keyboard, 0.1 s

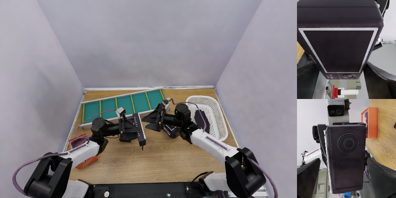R -16 631 348, -96 13 27, 16 98 10, 86. L -54 646 302, 98 -2 18, -1 -100 -6, 76. Camera 887, 0 78 62, 100 1 0

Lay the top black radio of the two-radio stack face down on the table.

R> a6 f5 s2 L> x15
